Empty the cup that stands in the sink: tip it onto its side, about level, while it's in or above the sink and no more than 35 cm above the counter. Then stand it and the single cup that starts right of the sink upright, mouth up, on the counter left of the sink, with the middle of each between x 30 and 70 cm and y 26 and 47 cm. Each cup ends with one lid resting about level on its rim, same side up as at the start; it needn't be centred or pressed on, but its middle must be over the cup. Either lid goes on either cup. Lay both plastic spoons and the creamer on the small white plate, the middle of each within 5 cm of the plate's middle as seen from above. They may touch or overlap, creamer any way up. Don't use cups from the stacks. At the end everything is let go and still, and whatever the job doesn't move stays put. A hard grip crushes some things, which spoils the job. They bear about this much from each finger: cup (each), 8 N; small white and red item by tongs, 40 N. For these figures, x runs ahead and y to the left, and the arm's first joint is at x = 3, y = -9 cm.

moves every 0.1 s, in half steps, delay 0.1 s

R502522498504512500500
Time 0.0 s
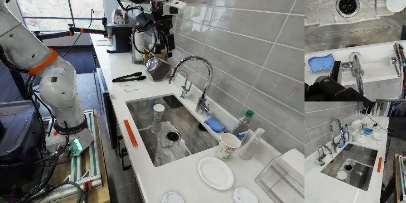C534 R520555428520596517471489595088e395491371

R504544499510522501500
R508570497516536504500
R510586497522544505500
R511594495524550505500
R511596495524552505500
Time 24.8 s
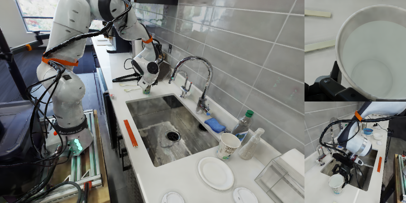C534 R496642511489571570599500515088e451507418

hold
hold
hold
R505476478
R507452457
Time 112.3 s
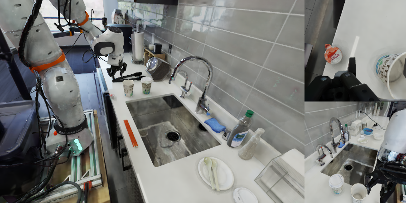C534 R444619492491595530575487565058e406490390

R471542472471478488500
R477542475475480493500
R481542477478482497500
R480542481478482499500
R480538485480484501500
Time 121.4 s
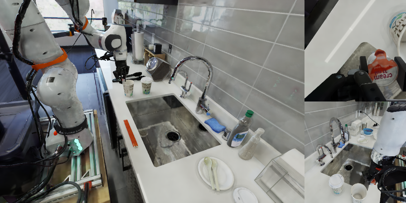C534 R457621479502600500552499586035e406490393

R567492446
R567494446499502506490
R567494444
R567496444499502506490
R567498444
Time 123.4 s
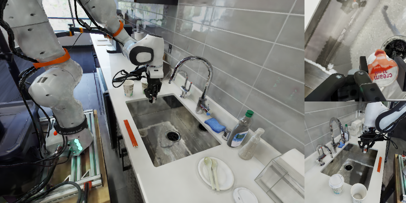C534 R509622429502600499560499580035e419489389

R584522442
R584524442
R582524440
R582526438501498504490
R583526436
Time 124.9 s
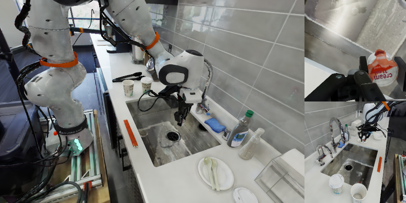C534 R545628389503600501562498578035e447494379

R580536423499498508490
R578536421499498508490
R576536421497498508490
R576536421497498510490
R577536419497496510490
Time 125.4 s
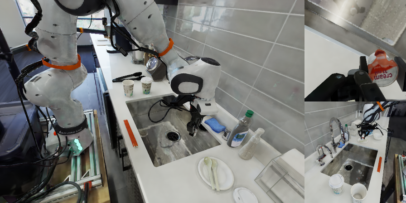C534 R558630376504600501564497577035e457499375

R576536421499496510490
R577538417499496508490
R577538417499498508490
R575540417499498510490
R575542419499498510490
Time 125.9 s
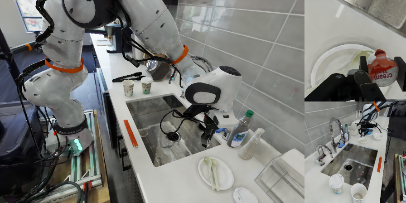C534 R570632362504600501564497577035e465505370

R577544419499498510490
R576546421499498508490
R567566430499498508490
R556580442499496508490
R544588455499496510490
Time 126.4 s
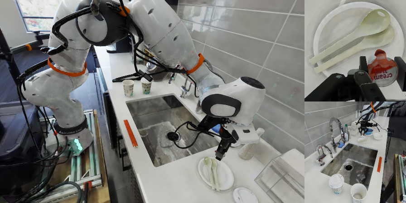C534 R581635349504600501565497576035e474514365

R534582466499496510490
R527574477499496508490
R520566482497496508490
R514558488497496508490
R512552487497496506490
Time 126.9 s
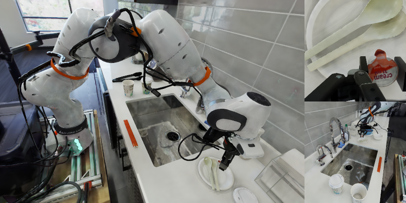C534 R585645345502600501565497576035e481522362

R509546489497496506490
R509544489497496506490
R512546487496496503490
R512548487496496503490
R512548487496496503490
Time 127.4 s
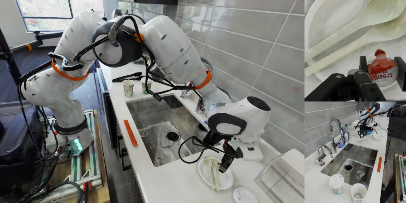C534 R586649345502600502565498576035e482525362

R512542487496496503490
R511536489496496503490
R511532489496496503490
R509530489496496503490
R507530489496496503490
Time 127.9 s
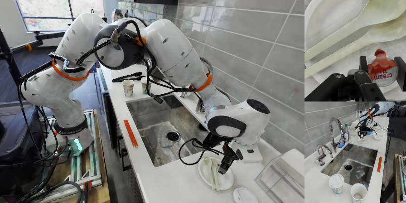C534 R586651344502600502565498576035e483526361

R507530491496496503490
R507528491496496503490
R505520495
R504510497
hold
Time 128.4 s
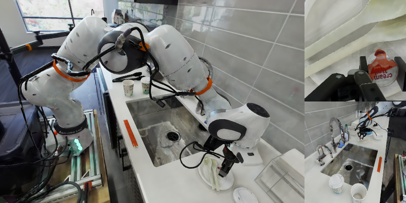C534 R587655343500600500564499577035e485529362

R498494500
R494494499
R492496501
R492496501
R494496501
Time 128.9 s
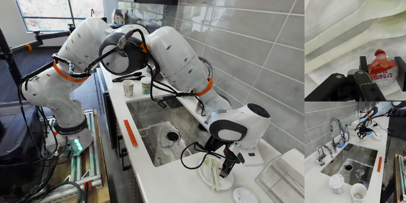C534 R588655343501600500564500577035e486530362

R494496501
R496496501
R496494501
R496494501
R496494501500500500514
R496496501500500500513
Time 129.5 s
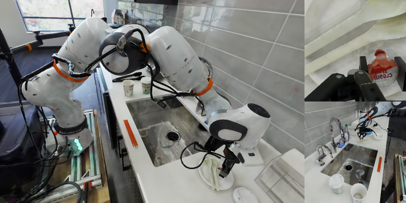C534 R588655343500600500564500577035e486530362

R496498501500500500513
R496500501
R496502501
R496502501
R496502501
hold
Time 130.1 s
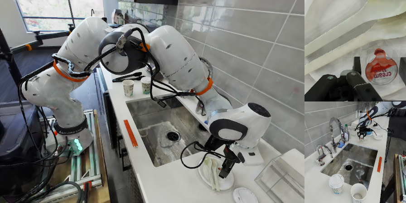C534 R587654343500600500564500577048e485530362

hold
hold
hold
R502462496
R505426495
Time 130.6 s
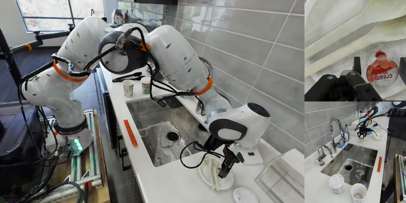C534 R587654343500600500564500577048e485529362

R516404466499506494540
R528394437499512492540
R537404410498518488536
R545420395500522486528
R549430395500522484519
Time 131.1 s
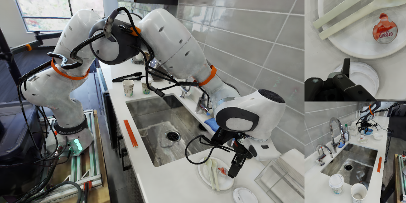C534 R591637334505600496567499575074e481523361

R550434403502522484510
R542452435503518488500
R535468462505512493500
R526488487506508497500
R522498501506506499500
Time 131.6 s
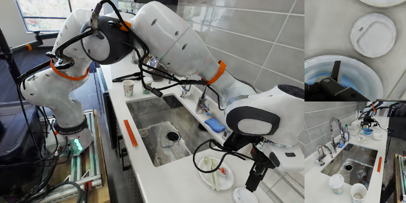C534 R595626318513599493573495568088e479522357

R520504504506506499500
R520506504506506499500
R518508504506506499500
R518508504504506499500
R518508500
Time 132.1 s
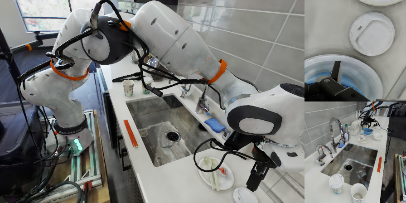C534 R596625318513599495574494567088e479523357

R516506500
R512506500
R508502499
hold
hold
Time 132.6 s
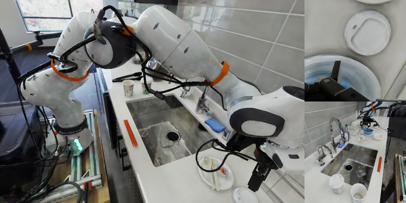C534 R598627319513599496575493566088e481525357

R498496498
R496498500
R496498500
R496500501
R496500501
R496500501
R496500501
R496500501
R500530500503494506500
R502560500504490513500
R508566499504488513500
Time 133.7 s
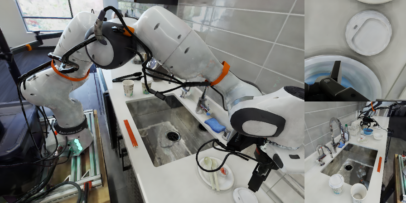C534 R597627319511599496575494566088e482526357

R519582496504484513500
R525590493504482513500
R529592494504482513500
R529568492503486508500
R530560490501490504500
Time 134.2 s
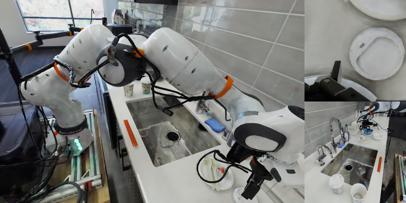C534 R597642319501600499570500571088e487537355

R528550489502492500500
R524544489500494500500
R519534490
R519528490
R517522490
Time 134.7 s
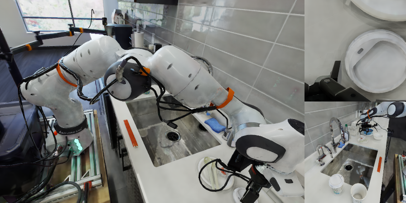C534 R599651319499600500569501573088e491546354

R515518490
R513518490
R513520490
R511522491
R511520491
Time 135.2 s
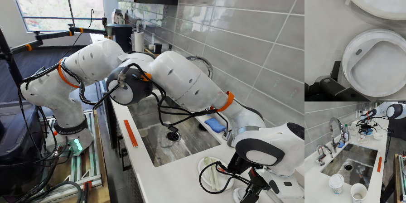C534 R600654319499600500569501573088e491549354

R511520491
R511518491
R511514489
R511510489
R511506489
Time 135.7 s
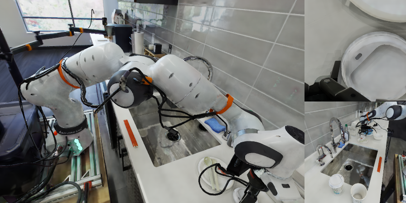C534 R600656319499600500569501573088e492551354

R511504489
R509504489
R507504491
R505506493
R503504494
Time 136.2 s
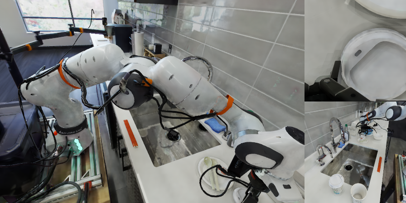C534 R601657319499600500568500574088e492553354

R503502494
R500500496
hold
hold
hold
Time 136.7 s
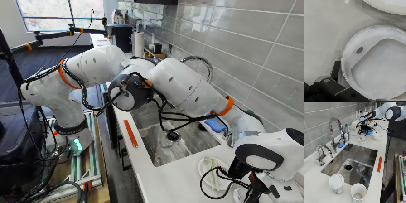C534 R601657318500600500567500574088e492554353

hold
R500498502500500500467
R500498502500500500467
R500498502500500500471
R500500502500500500477
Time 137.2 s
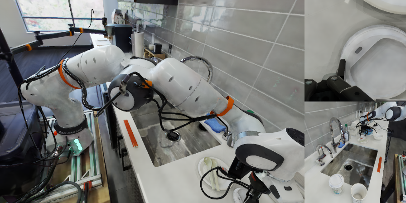C534 R601657318500600500568500574078e492553354

R498500502500500500477
R498500500500500500477
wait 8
R490462513
R483426524
R461402554500496500490
R442392579500492502490
R426412594500488504490
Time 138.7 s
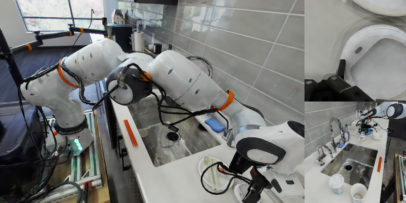C534 R601650321501600500567499575078e491547355

R415438598500486504490
R412460592498486504490
R411474586498484504490
R411478580498484502490
R416478578498484502490
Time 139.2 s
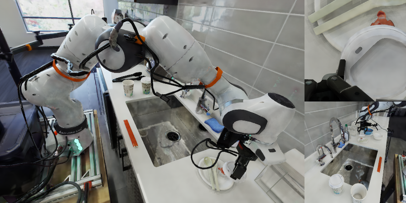C534 R591640338500600501560499580078e483527361

R418476578498484500490
R422472577498484500490
R424472577500486500490
R424472575498486500490
R426472575498486500490
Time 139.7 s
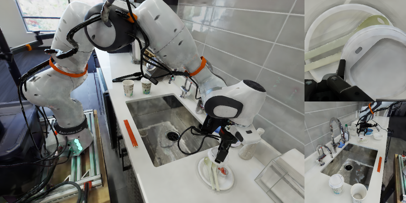C534 R580638354500600501551500586078e476515367

R428472574498484500490
R428472574498484500490
R431472572498484498490
R431474570498484498490
R431474570498482498490
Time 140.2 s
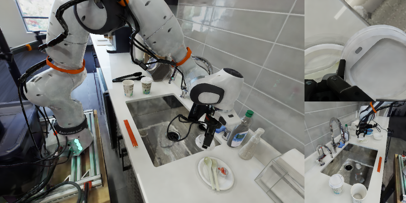C534 R569635370499600501542500591078e468507373

R431474570498482498490
R433474570498482498490
R433472568498480498490
R433472568500480498490
R433474566500480498490
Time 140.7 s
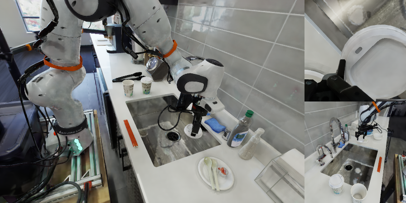C534 R558633385499600500530500595078e460501377

R433474566500480498490
R435474568500480498490
R435474568500480498490
R437474571500478498490
R437474571500478498490
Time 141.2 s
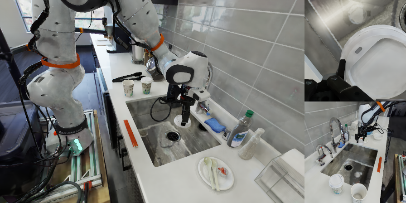C534 R546630399499600500516501599078e452496381

R437474569502478498490
R437474569502478496490
R437474569502478496490
R437474571504478499490
R435474572504478499490
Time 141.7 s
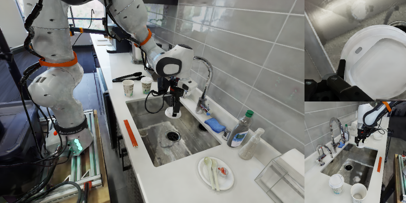C534 R535628413499600498499502600078e444493385

R436474575504478499490
R436474575504478499490
R434474574504476499490
R434474574504476499490
R435474572504476500490
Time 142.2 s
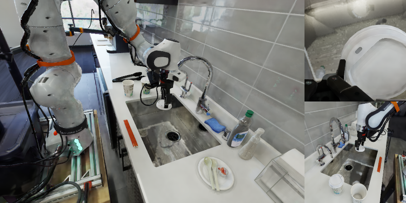C534 R523625427500600498482502598078e436491388

R437474573506476501490
R435474572506476501490
R435474572504474500490
R433474572504474502490
R433474572504474502490
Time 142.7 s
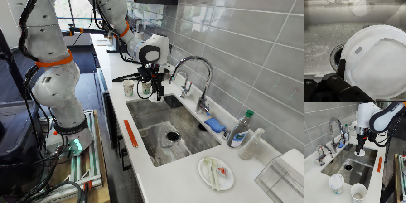C534 R512623441501600498465502594078e429490390

R433474572504474502490
R431472570503474504490
R431472570501474504490
R431472570501474504490
R431472572501474504490
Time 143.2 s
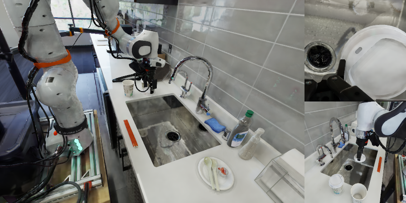C534 R500621455502600499448502585078e425490391

R430472574503474504490
R432472576503474506490
R434470578501474506490
R436470581501472506490
R437470583501472506490
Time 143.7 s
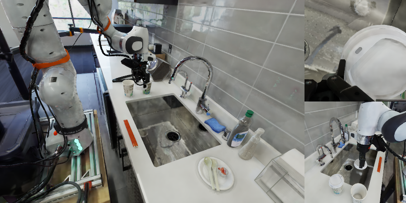C534 R487619468503600499432502574078e421489392

R437470583501472506490
R439472583501472506490
R439476585501472508490
R441478585499472508490
R441480587499472508490
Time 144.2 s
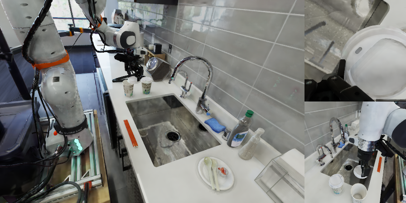C534 R475616481503600500420502559078e420490393

R445482586499474508490
R462486566499480508490
R469488559497482506490
R473488551497484506490
R474488549497486506490
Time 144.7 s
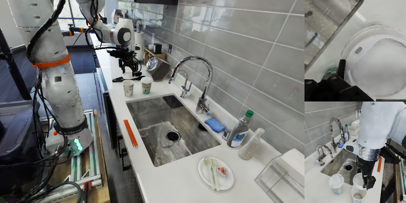C534 R465614492503600501412502547078e422490396

R476486547497488506490
R481486542497490506490
R485488536497492506490
R488488533497494506490
R488490529497494506490
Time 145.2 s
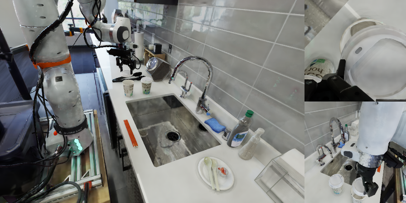C534 R461613498503600501408502540078e424491398

R491490525497496506490
R491490525497496506490
R491488525497496506490
R493490521497496506490
R498490518
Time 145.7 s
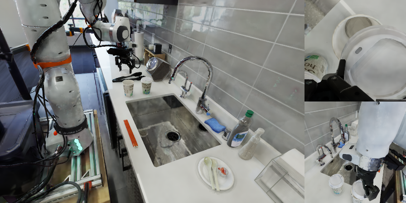C534 R459613500502600501407502537078e425491399

R500490516
R502490514
R500490514
R500490512
R500492512
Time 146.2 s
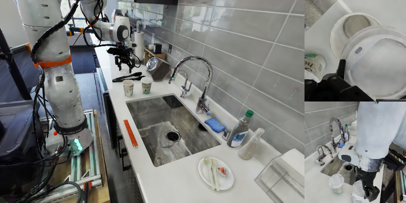C534 R458612501501600500407501536078e426492400

R503496508
R501500504
hold
hold
hold
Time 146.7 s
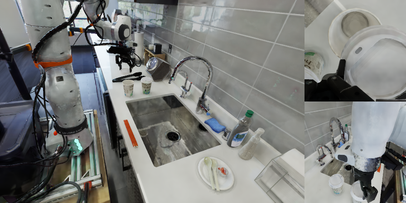C534 R458612503499600499407500536078e428492401

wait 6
R510522485
R517542474
R522556467
R519550476
R516550484
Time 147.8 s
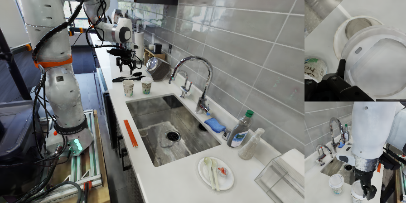C534 R460615499499600498407500536078e428492401

R513546492
R513544494
R511542495
R508538499
R506534503
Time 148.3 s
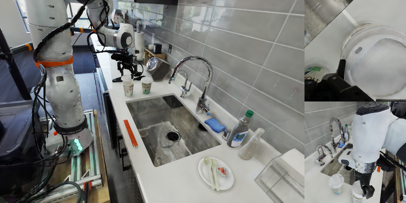C534 R462622497499600498407500536078e431493402

R505532505
R503528506504502499490
R503528506504504499490
R503526506504504499490
R501522506504504499490
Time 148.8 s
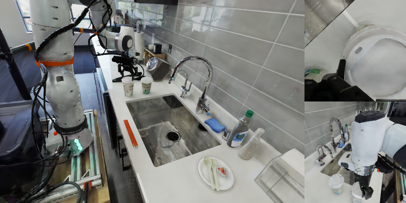C534 R463625497499600498406500534078e434494404

R501518506504504499490
R499514506504504499490
R499512506504504499490
R499510506504504497490
R499510506504504497490
